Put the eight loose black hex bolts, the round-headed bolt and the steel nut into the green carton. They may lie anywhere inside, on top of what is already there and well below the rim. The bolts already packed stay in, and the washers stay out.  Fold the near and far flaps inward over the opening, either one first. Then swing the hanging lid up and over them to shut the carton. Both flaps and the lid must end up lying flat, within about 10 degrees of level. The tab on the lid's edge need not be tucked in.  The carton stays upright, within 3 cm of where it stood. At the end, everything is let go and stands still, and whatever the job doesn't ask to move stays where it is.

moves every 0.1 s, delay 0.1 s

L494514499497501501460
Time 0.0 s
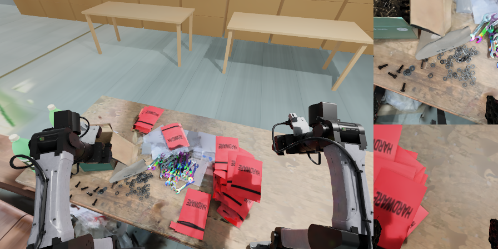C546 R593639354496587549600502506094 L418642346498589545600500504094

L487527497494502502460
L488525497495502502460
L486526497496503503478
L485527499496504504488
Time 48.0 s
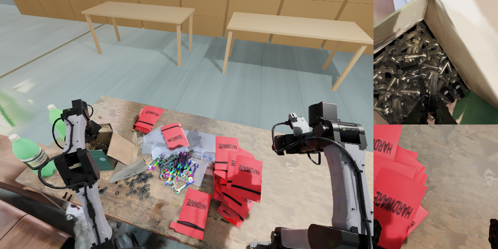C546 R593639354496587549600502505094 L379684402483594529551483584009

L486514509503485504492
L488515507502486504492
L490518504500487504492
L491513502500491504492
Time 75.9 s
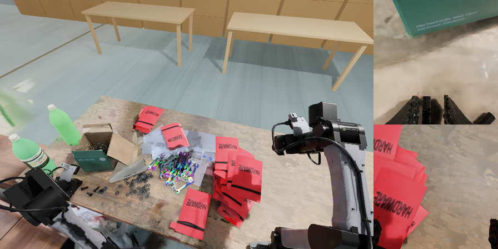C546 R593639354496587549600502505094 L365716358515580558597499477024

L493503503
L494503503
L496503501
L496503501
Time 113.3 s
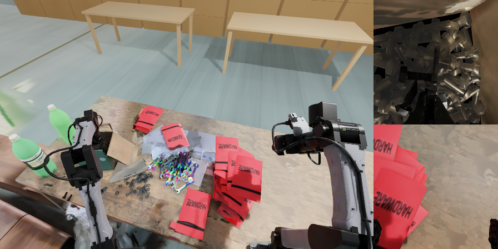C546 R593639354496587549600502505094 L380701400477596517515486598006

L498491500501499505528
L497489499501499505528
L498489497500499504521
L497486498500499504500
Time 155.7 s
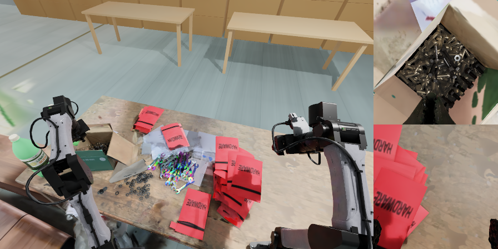C546 R593639354496587549600502505094 L375669390482593531569490571006

L487497528512483504494
L488503533512481503494
L489503527510484503494
L491510524508484502494
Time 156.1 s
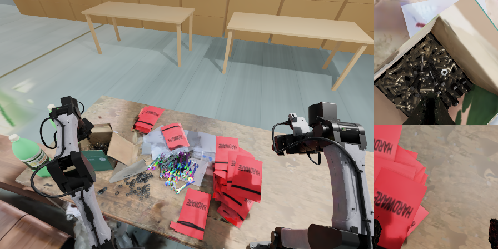C546 R593639354496587549600502505094 L376675398481592533560484578006

L491511521508483502494
L492516521507482501494
L491512516505485502494
L493516512503485502494
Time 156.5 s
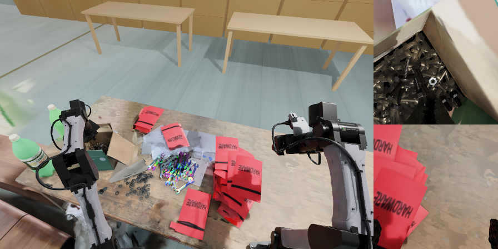C546 R593639354496587549600502505094 L378683404482593533550480584006

L493515507502485502494
L494514505502485502494
L493512505502487503494
L492508501501489503494
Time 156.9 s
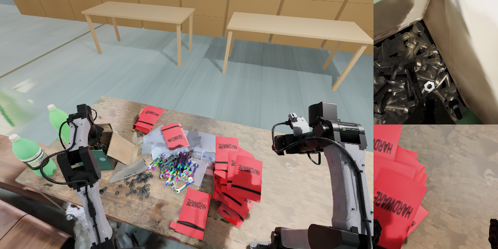C546 R593639354496587549600502505094 L380693405483594529541480589006

L491503499501490504494
L490499497500491505494
L490497497500492505494
L490496498500493505494
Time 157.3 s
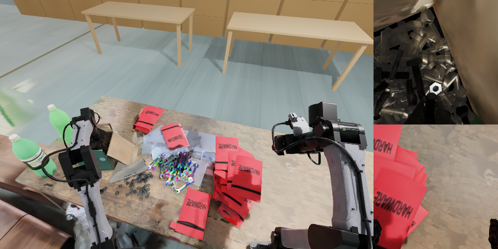C546 R593639354496587549600502505094 L381698404484595526535481592006

L491497497500494505494
L492499495499494505494
L492499495499494505494
L491494498500494505494
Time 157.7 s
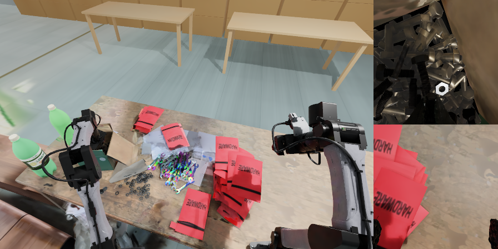C546 R593639354496587549600502505094 L381700403484596524533483593006

L491494498500495505514
L491494498500496505514
L491494498500496505511
L491493499500496506500
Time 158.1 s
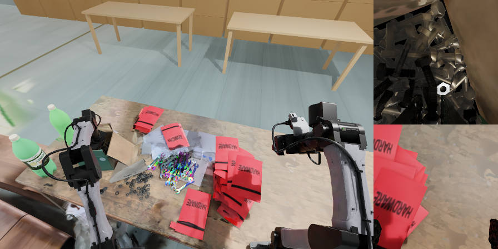C546 R593639354496587549600502505094 L381700402484596523532483593019

L490492499500496506500
L491492499501497505500
L493492500501498504500
L495493501501498503500
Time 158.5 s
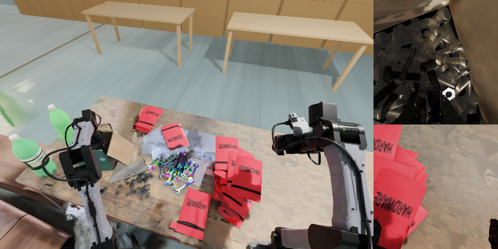C546 R593639354496587549600502505094 L380700402481596522530485594019

L497493501
L498494502
L499494502
L500494502
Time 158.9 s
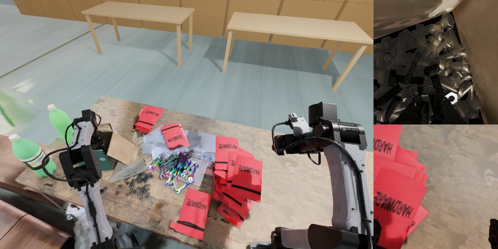C546 R593639354496587549600502505094 L379700401479595521529486595019

L500494503
L500494502
L500494502
L500496502
L500496502
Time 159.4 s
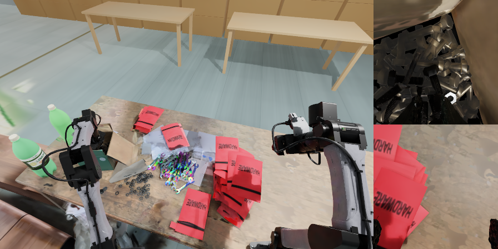C546 R593639354496587549600502505094 L379700402478595521529485595019

L501497501
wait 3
L502482505506500500500
L503465510511499501500
L504442512517500502480
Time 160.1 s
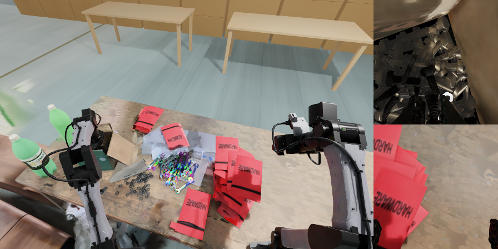C546 R593639354496587549600502505094 L379699402478595523529484594019

L505421512523500503480
L504409513527501503494
L503410514529501503500
L504427530529502502500
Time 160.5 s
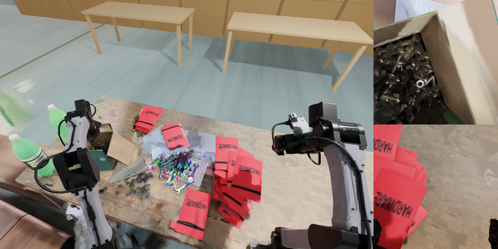C546 R593639354496587549600502505094 L379677406473587541530467590000

L504443545528503501500
L509470554523504498500
L515489558519504497500
L518514555512504495500
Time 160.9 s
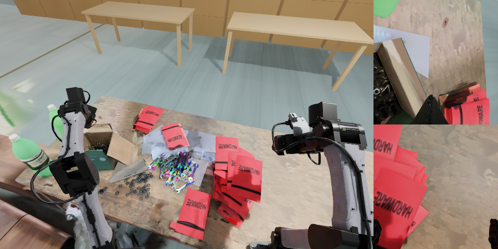C546 R593639354496587549600502505094 L380655415471572563531445577000

L519539543504504492500
L518548532500503492500
L511535520500502494500
L506535515498502495500
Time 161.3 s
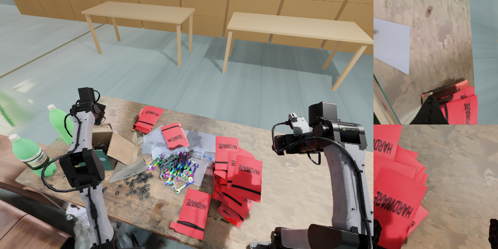C546 R593639354496587549600502505094 L386662426476571567531440574000

L502543512496502495500
L502548505493502494500
L503547497492502494500
L503538485492501494500
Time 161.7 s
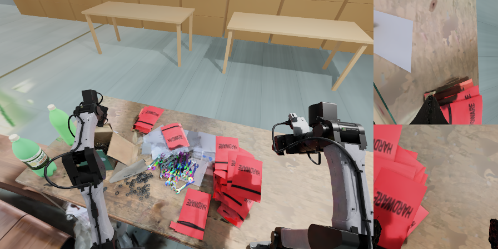C546 R593639354496587549600502505094 L387668427477573564529442576000

L504528477492500495500
L504511470494500495500
L507510458491500494500
L506515457490500494500
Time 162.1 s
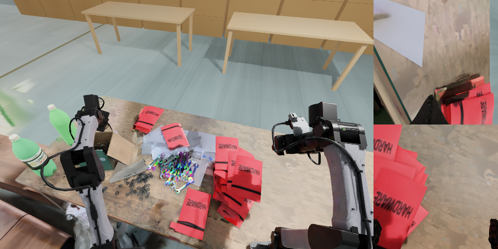C546 R593639354496587549600502505094 L388674422478576561528445579000

L505517458490500494500
L503518468492500495500
L502516475493500495500
L501513482495500496500
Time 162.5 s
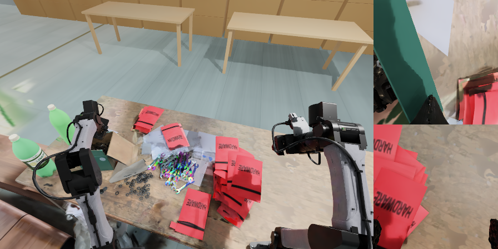C546 R593639354496587549600502505094 L390679411480583552525453585000

L501513485496500496500
L500514487496500496500
L500512489497500496500
L499511490497500496500
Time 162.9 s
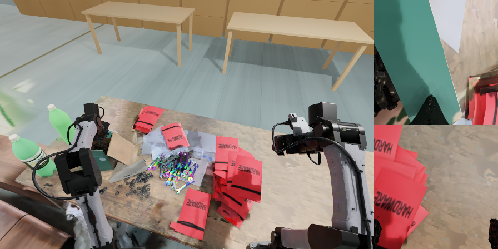C546 R593639354496587549600502505094 L390683409481585549524456586000

L499512490497500496500
L500496485499500497500
L500480480502500498500
L500481480
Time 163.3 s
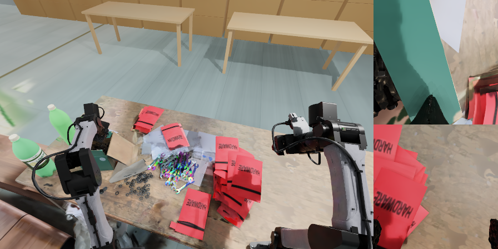C546 R593639354496587549600502505094 L390682408481585549524456586000

L500483485
L500491491
L501501493499501497500
L501504493499501497500
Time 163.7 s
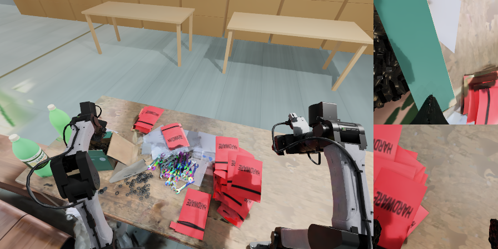C546 R593639354496587549600502505094 L390677406480583551524453585000

L501504493499501497500
L501503493
L500498496
L501495498
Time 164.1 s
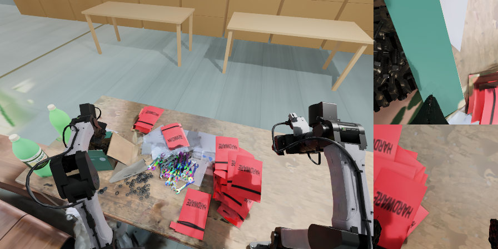C546 R593639354496587549600502505094 L390679404481585550523455586000

L501495500
L501497500
hold
L500502500
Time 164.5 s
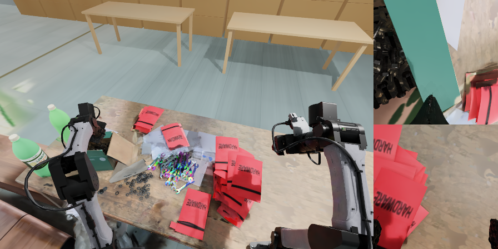C546 R593639354496587549600502505094 L390677404482584551523453585000

L500502500
L500502500
L500502500
L500502500
hold
L500502500
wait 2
L499489495500506505500
L498478490500511510500
L498465480500516515500
L497454473501519518500
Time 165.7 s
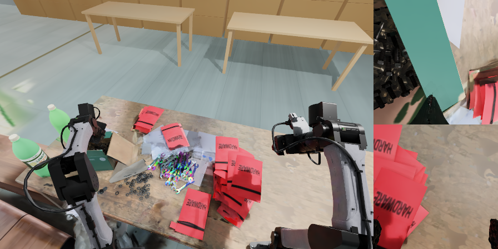C546 R593639354496587549600502505094 L390676402482584551530455584000

L497454466501520521500
L497459462500520522500
L498471460498520522500
L496477461498519523500
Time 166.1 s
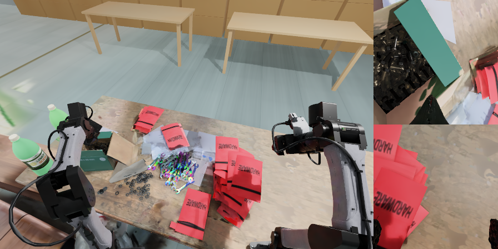C546 R593639354496587549600502505094 L390663391478580556552460576000

L495485475499514518500
L495490476499514519500
L495493475499516521500
L497506470497517522500
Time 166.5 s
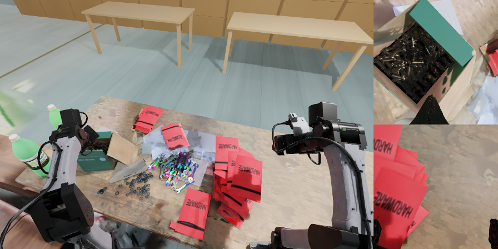C546 R593639354496587549600502505094 L392661377476578557571474566000

L496510472498518523500
L495505486500514519500
L495512496498514517500
L495518503497515517500
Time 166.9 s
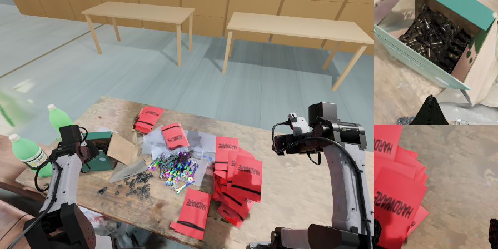C546 R593639354496587549600502505094 L393667367474578557582487555000

L495520504497513515500
L493513514500508512500
L490501528504504509500
L487495541505501508500
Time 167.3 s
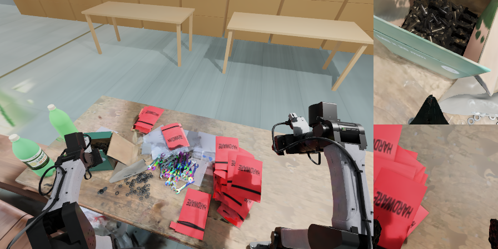C546 R593639354496587549600502505094 L394675365475579556589497545000

L488498548503500506500
L488496552503500505500
L487493551505499505500
L488498543505498505500
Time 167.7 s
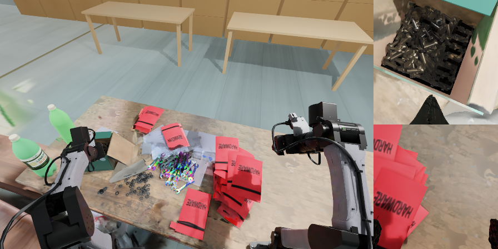C546 R593639354496587549600502505094 L393677376475579555590499543000

L490504536505497504500
L491509527505497504500
L491511523505497503500
L492511519505497503500
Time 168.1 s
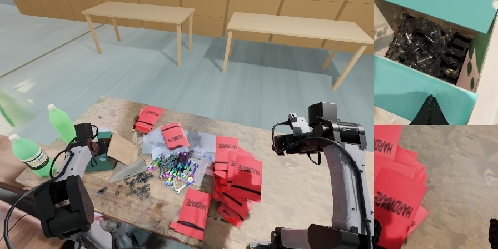C546 R593639354496587549600502505094 L392680382474578557591500542000

L493515514503497502500
L495516510502497502500
L495514509501497502500
L498495503501497502500
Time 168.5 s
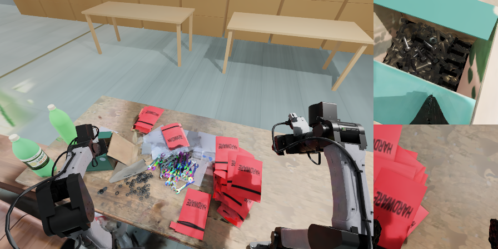C546 R593639354496587549600502505094 L392681384473577559591500542000

L501478498501497502500
L501478499501497501500
L500477500502497502500
L497479504504497502500
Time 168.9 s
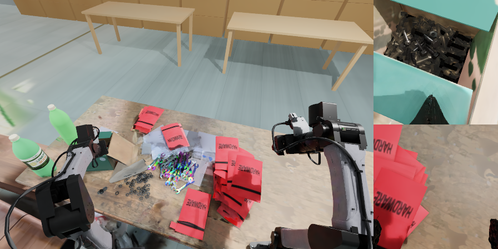C546 R593639354496587549600502505094 L392681382474578557591500542000

L497483505504497502500
L497485506504497502500
L497484507504497502500
L497485507504497502500
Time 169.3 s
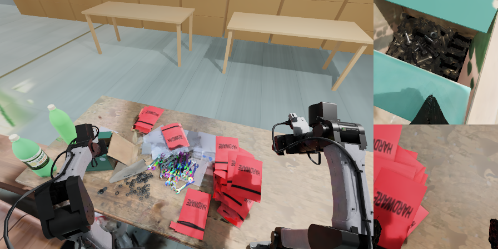C546 R593639354496587549600502505094 L392680382473578557591500542000

L497489505503498502500
L498495502
hold
hold
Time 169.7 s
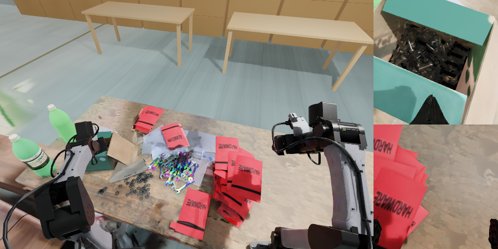C546 R593639354496587549600502505094 L392676383471576558590500544000

hold
hold
L502490487508502503500
L503481472515505506500
L508492463519507507500
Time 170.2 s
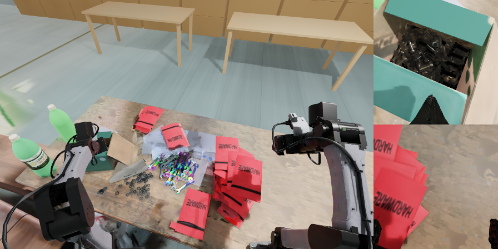C546 R593639354496587549600502505094 L392675381470574560590500544000

L509504467521509507500
L510517478518511506500
L516530492515514505500
L520530502516516505500
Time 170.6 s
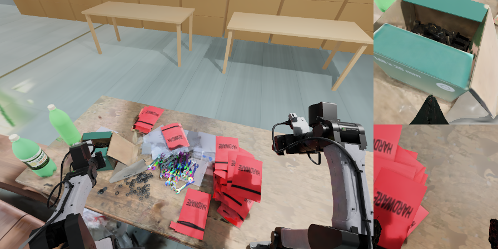C546 R593639354496587549600502505094 L395677367469562572591498542000

L524530508517517506500
L519518509515515505500
L520516514512516506500
L522520518509518505500
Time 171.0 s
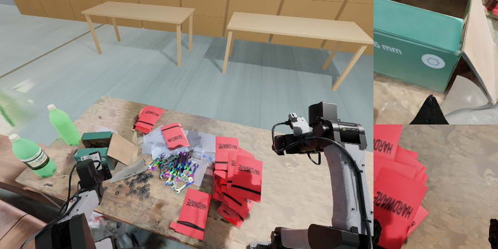C546 R593639354496587549600502505094 L400687366475552581595495532000

L526532515505519505500
L527534511502518504500
L522526508502516504500
L516520507501513503500
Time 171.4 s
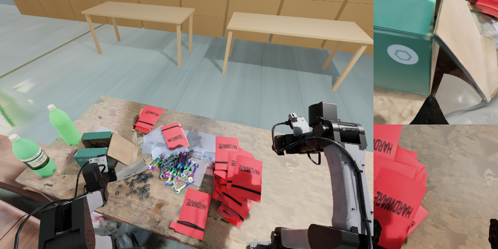C546 R593639354496587549600502505094 L405696369483549585598497521000

L513520504500511502500
L513522501498510501500
L513522499497509501500
L512521498497509501500
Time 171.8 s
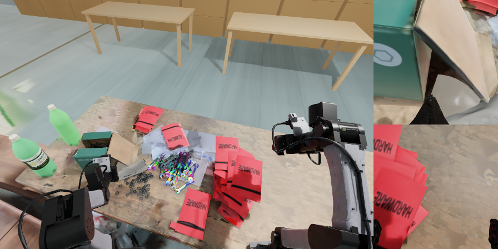C546 R593639354496587549600502505094 L406698371487548587599499516000

L512522498497509501500
L512523498497508500500
L512522497497508500500
L512518497497507500500
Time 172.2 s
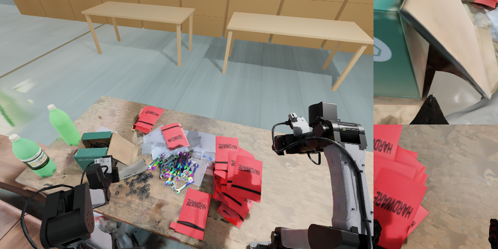C546 R593639354496587549600502505094 L407702372489550586599500513000

L511515497498507500500
L511514496498507500500
L510514496498506499500
L510515496498506499500
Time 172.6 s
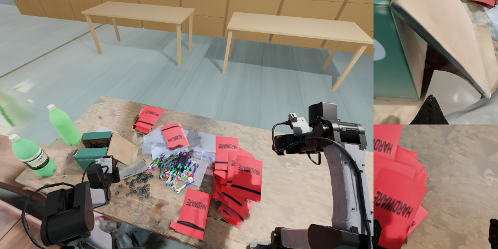C546 R593639354496587549600502505094 L407702372489550586599500512000

L510515495498506499500
L509513495498505499500
L506508496498504500500
L502502499
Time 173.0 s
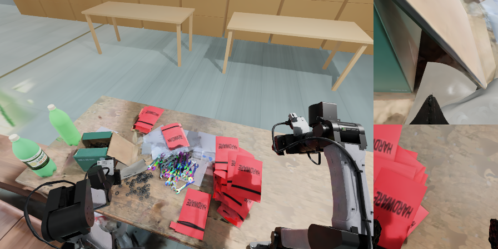C546 R593639354496587549600502505094 L409705371493551585600500508000

hold
hold
hold
hold
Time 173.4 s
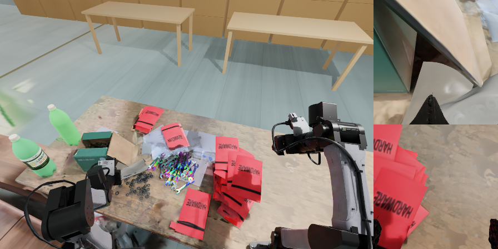C546 R593639354496587549600502505094 L410705371495551586600500506000

L499503514
L499504529
L497501529
L496490532504498501500
L496486530505496501500
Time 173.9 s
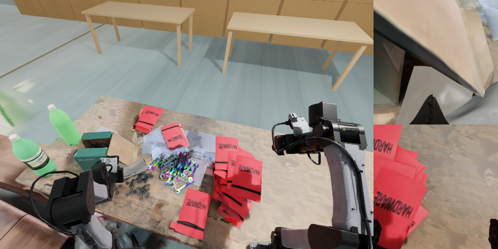C546 R593639354496587549600502505094 L412709377498554584600499503000

L506481526506496501500
L515475519507495500500
L521464513509494500500
L521452511511494500500
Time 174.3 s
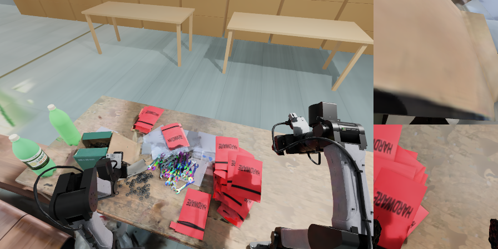C546 R593639354496587549600502505094 L417707382500552585600500500000

L515437509512493501500
L509432505511493500500
L497433502507492499500
L488433502505493499500
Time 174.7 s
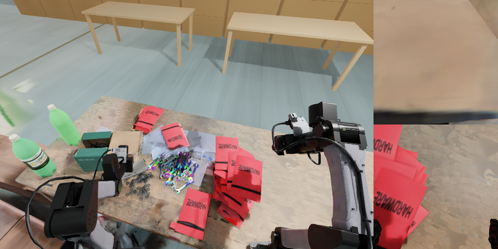C546 R593639354496587549600502505094 L424692384499543590600501500000

L477435501503493499500
L469439499502494499500
L460451496500495498500
L460461494499498498500
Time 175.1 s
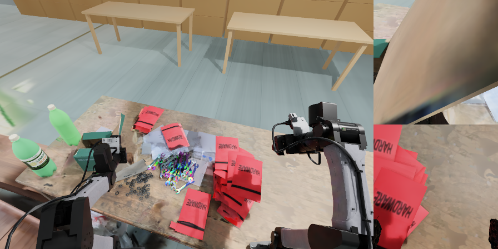C546 R593639354496587549600502505094 L418674385495538592600501505000

L470472493
L471478493
L469481494498502500500
L470482495
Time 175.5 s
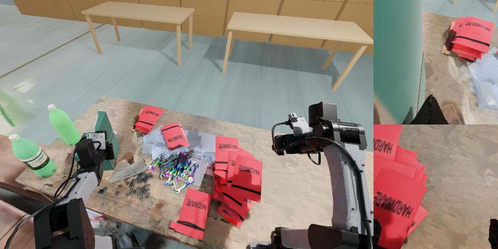C546 R593639354496587549600502505094 L404668384493540591600499508000

L468491500494502500500
L467503504488503499500
L471507504487502498500
L471514504484502498500
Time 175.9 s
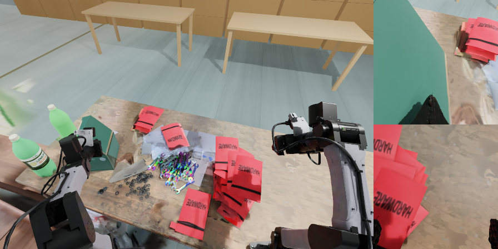C546 R593639354496587549600502505094 L393666386493544590600501508000

L474520505482502497500
L477518505483501497500
L478525504482501497500
L479530503480501497500
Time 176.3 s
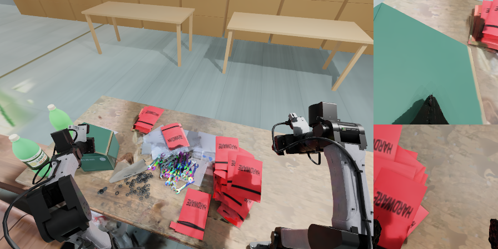C546 R593639354496587549600502505094 L384671390494556583600501507000

L483523502484500497500
L488523498486499497500
L493521494488498498500
L493517495492498500500
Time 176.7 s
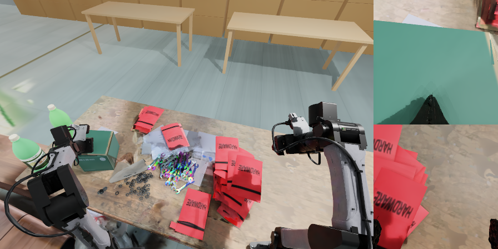C546 R593639354496587549600502505094 L381679393498566575600499504000

L493516495494498500500
L494513494495497501500
L494511494496497501500
L495499490496497501500
